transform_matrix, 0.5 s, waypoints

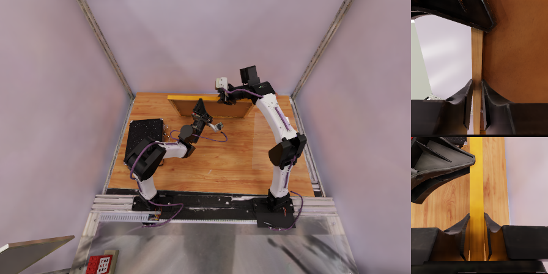R 436 -31 304, 24 85 -47, 92 -5 39, 20. L 422 54 301, 84 -41 35, 38 -1 -93, 14. Camera -167 14 959, 51 2 -86, 1 -100 -2
right matrix: -0.311 0.919 0.244 0.436 0.532 -0.045 0.846 -0.031 0.788 0.393 -0.474 0.304; gripper: 0.020
left matrix: -0.387 0.376 0.842 0.422 -0.910 -0.009 -0.414 0.054 -0.148 -0.926 0.346 0.301; gripper: 0.014

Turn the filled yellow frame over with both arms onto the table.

right matrix: -0.323 0.920 0.222 0.442 0.509 -0.028 0.860 -0.027 0.797 0.391 -0.460 0.295; gripper: 0.000
left matrix: -0.377 0.385 0.843 0.424 -0.913 -0.001 -0.408 0.055 -0.156 -0.923 0.351 0.291; gripper: 0.000
